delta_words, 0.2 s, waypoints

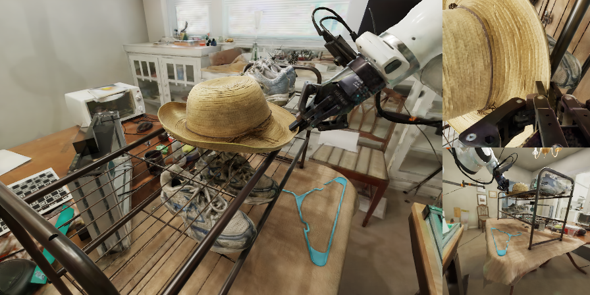R 165 214 434, -66 74 14, 72 68 -14, 7. Camera 550, -1 52 86, 100 2 0

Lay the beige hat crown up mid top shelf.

R near 2 tipaway 0 close 7
